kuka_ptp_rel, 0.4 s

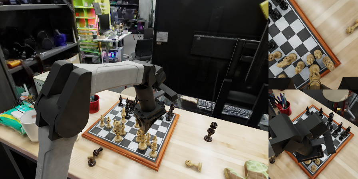R joints -17 109 98 -62 6 21, 372 -115 136, 23 -18 -96, -63 -78 -1, 25. Camera -73 -256 566, 81 33 -49, 39 -92 3

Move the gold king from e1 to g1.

PTP_REL {A1 0.02, A2 -0.02, A3 -0.33, A4 0.30, A5 0.00, A6 -0.03}
GRIP(18.5)
